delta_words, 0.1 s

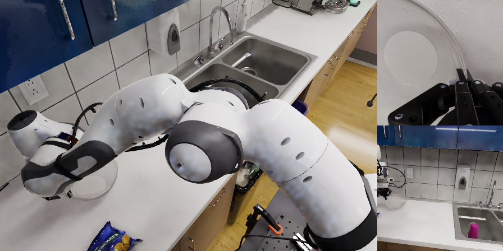R -389 782 448, -1 100 1, -43 1 -90, 3. Camera 881, 0 72 70, 100 0 0

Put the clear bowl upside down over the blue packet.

R right 11 up 34 near 6 tipnear 5 cw 1 tipleft 2 close 3
